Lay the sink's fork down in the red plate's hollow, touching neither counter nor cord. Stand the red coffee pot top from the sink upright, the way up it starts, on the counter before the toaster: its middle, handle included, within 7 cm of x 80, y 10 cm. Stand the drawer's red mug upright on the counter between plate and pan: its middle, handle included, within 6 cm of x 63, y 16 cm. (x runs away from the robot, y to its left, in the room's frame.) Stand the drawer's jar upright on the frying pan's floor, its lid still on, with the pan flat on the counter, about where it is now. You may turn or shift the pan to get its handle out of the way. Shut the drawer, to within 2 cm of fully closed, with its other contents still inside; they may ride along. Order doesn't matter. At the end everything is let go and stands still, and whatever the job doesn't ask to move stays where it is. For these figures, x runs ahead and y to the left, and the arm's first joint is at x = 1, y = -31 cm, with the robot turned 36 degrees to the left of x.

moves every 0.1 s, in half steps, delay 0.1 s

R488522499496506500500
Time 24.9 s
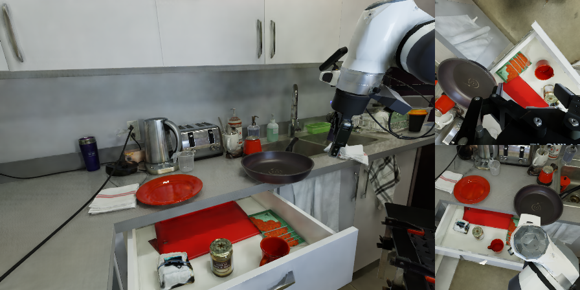C515 R578547392488595529462523411090e696457335

R478544501492512502500
R454586502486524501487
R434620503480534503487
R418648502474542501479
R408664502470546501489
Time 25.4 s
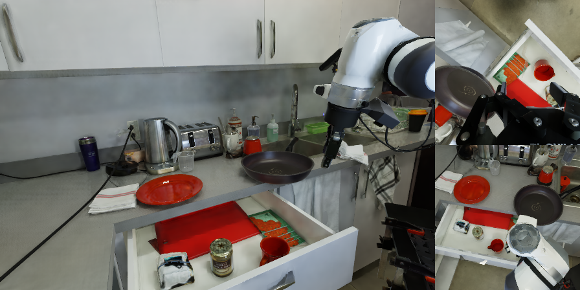C515 R574558392490596526452518414077e686454340

R398666503468548498482
R392666503468550498490
R394660505470548497483
R396656505474546497491
R408636506478540497487
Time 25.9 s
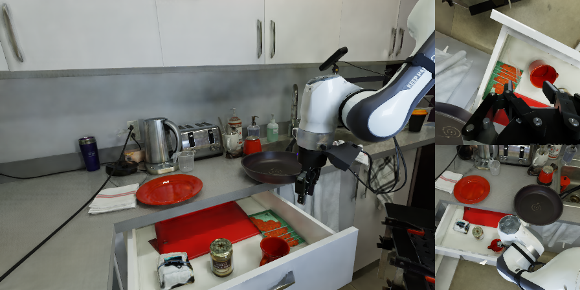C515 R561587392497599511430505429054e655451360

R418618506482534497495
R434588509486528497494
R445564511490522500500
R461536512496514500500
R471516511500508502500
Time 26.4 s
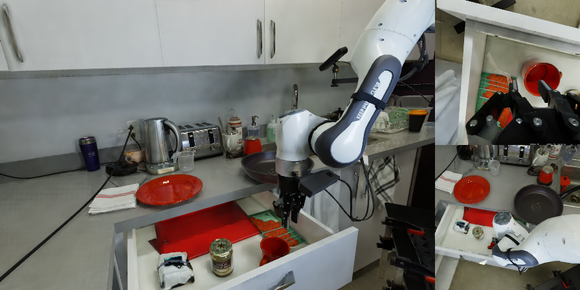C515 R552605391501600500419501442043e635460376

R480504509
R486498507
R488496507
R490498506
R492498506
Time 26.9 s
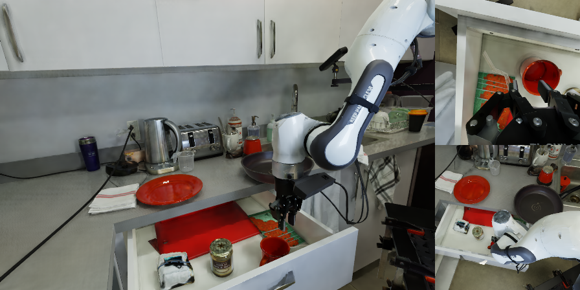C515 R549607392500600499417500444043e632462378

R494500504
R496500502
hold
hold
hold
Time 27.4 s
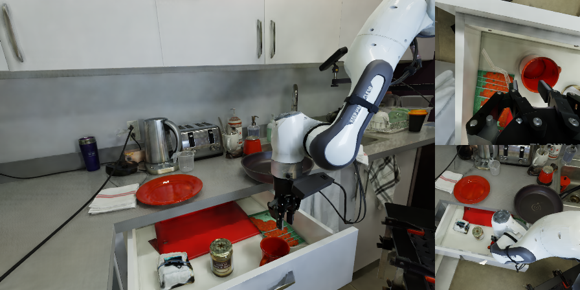C515 R548607393500600500417500445043e632462378

hold
R500522502
R500544502
R500568502
R498582502
R496586502
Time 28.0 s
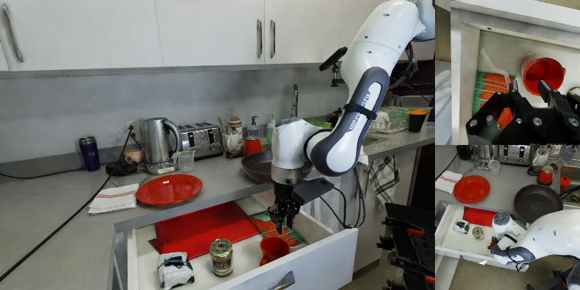C515 R549613393500600501417500445043e629464380

R494582502
R494568500
R494552500
R494530500
R494512502
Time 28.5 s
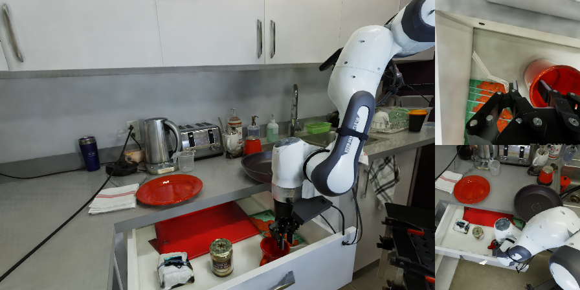C515 R549626393500600500417500445043e620472384

R494502502
R496496502
R498496500
hold
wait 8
R500496502500500500460
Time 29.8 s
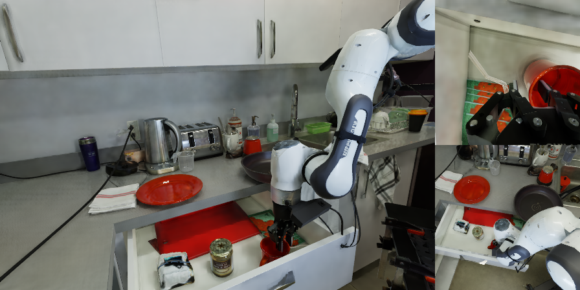C515 R548628393500600500417500445043e619473385

R500496502500500500460
R500496502500500500460
R502498500500500498470
R502498500500500498480
R502498500500500498489
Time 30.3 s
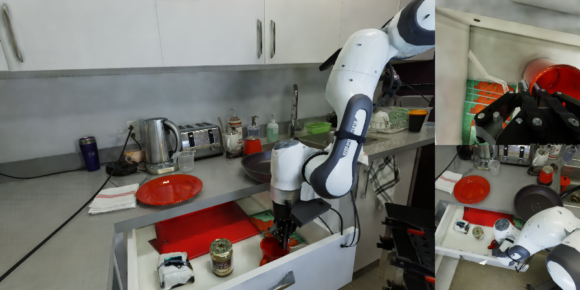C515 R548628393500600500417500445012e619473385

R504500500500500498493
R504500500500500498493
R504500500500500498493
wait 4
R502476500
R502452498
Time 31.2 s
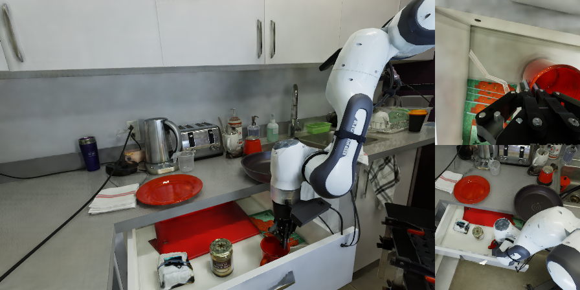C515 R548627393500600500417500445008e619473385

R496406502
R492364502
R483338521498496504493
R476328543498492504493
R463344572498490504493
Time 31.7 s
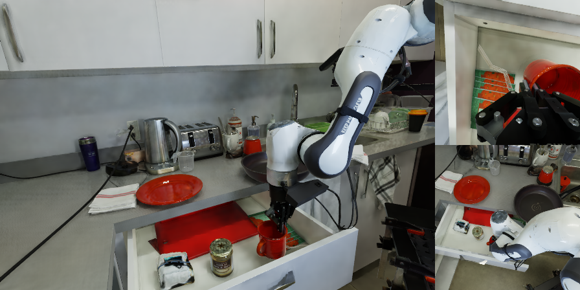C515 R546610395502600501416502446008e628465380

R446362592496488504493
R429388607494486504493
R416406614492484504493
R406424622492484504493
R396440627492484504493
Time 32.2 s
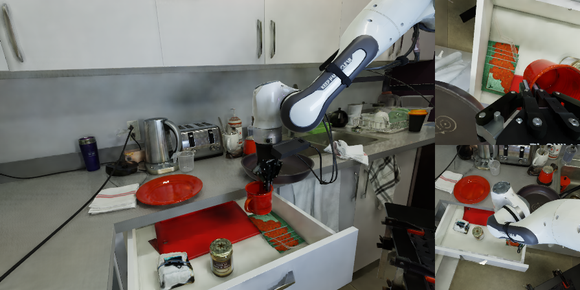C515 R539585412501600503418503442008e636460378

R387458635492484504493
R383470641492484502493
R383482647492484502493
R383488651494484502493
R391498639494486504493
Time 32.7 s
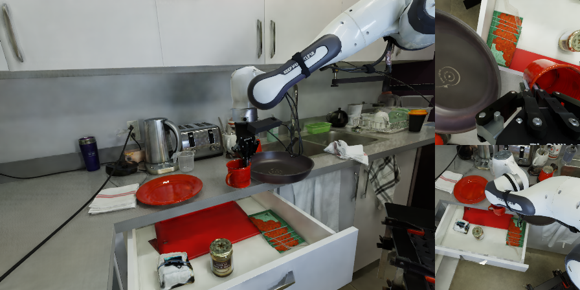C515 R524572434502600502422503437008e628468387

R400504627494488504493
R417524600496488504493
R430542581498490504493
R447558554498492504493
R460566534500492502493
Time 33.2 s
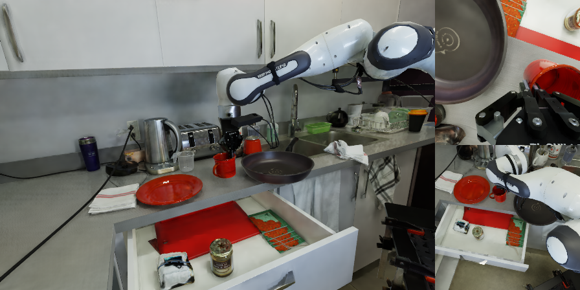C515 R511571454501600500425501434008e616486398

R471560523500492502493
R479548519500494504493
R481538519500494504493
R483532521502494506493
R483524523502494506493
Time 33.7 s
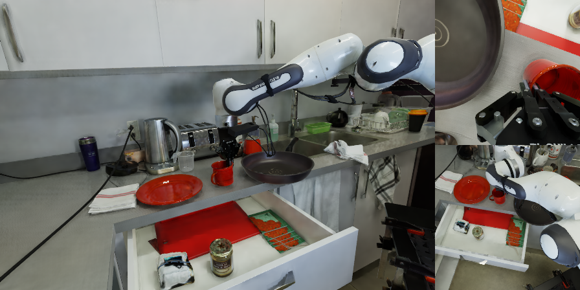C515 R509579455503600499426501433008e612492400

R483520521502494506493
R481516521502494508493
R481516521504494508493
R481514521504494508493
R481516521502494506493
R485514517502494506493
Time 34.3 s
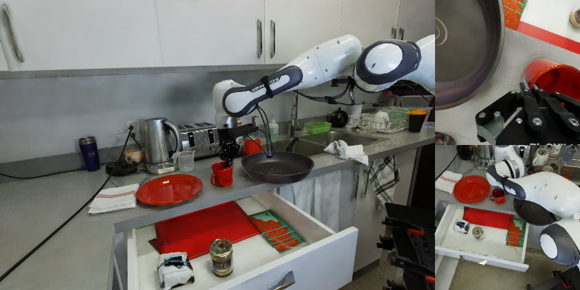C515 R508581456502600499426501433008e612493401

R489512514
R492506508
R498504502
hold
hold
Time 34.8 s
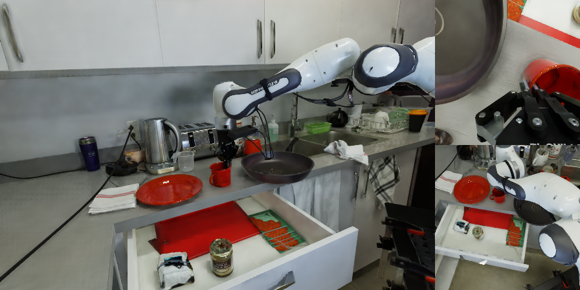C515 R507582458500600500428500431008e611495401

R502504500
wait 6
R502504498498502500533
R502504498498502500533
R502504498498502498532
R498496496500502500529
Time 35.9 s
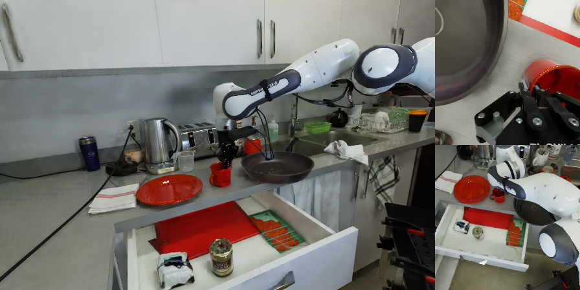C515 R507584458500600500428500431016e611495402

R496488496500500500520
R494484496500500500511
R496486496
R500490494
R504494494
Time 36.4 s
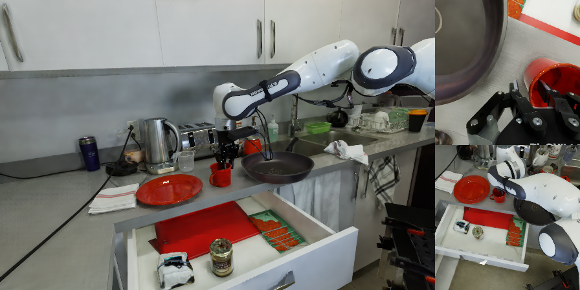C515 R506583459499600500428499431041e611496402

R506498494
R506498494
R504498496
R504498498
hold
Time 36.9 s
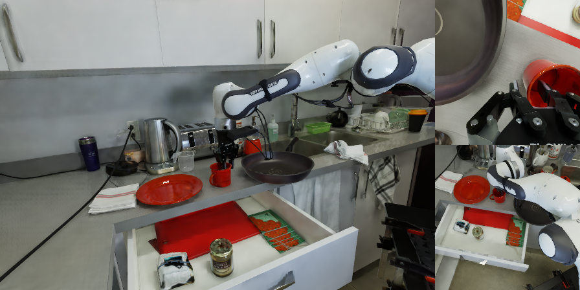C515 R507583458500600499428500431041e611496402

hold
hold
R502474500
R502450500
R519414513504510500500
R537386524506516498500
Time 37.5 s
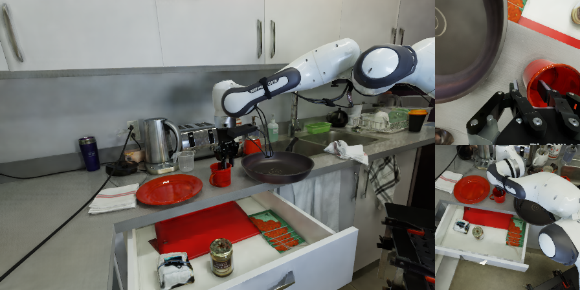C515 R507579458501600500427500431041e611495401

R578408550510534496505
R615442574512548493505
R644480587514560493507
R660504592516564493500
R660508590520564497505
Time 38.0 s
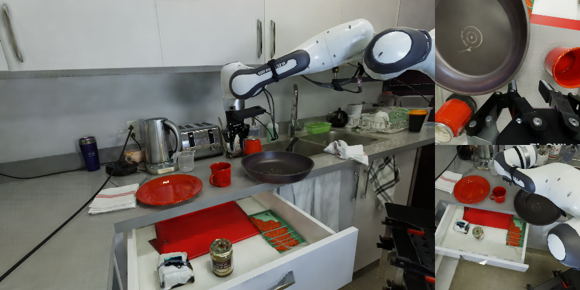C515 R522565471505600507413508451047e618485400

R656506586522564499500
R656500584524562499506
R654496583528562499500
R652494583530562501506
R650494583530560503500
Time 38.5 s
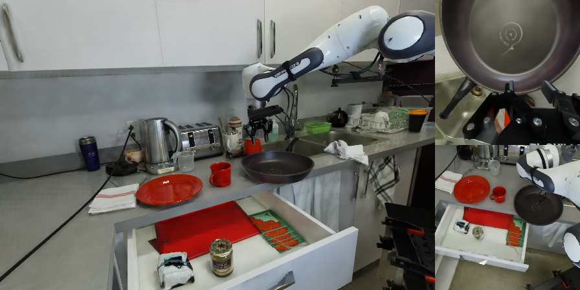C515 R550564490513598516401514493055e628475399

R648494583530560505506
R648492583532558506500
R640492581532556508506
R631492576530552507500
R609494563528542507500
